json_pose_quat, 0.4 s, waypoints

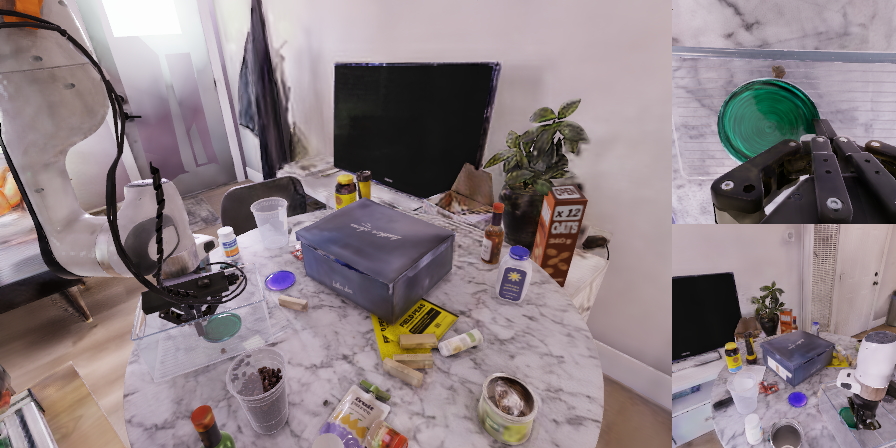R 352 175 46, -1 -1 -100, -88 48 0, 3. Camera 151 -423 575, 66 58 -47, 63 -77 -7
{"arm": {"position": [0.352, 0.175, 0.046], "rotation": [0.005, 0.510, -0.860, 0.001], "gripper": 0.003}}

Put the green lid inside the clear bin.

{"arm": {"position": [0.358, 0.179, 0.023], "rotation": [0.004, 0.507, -0.862, 0.001], "gripper": 0.000}}
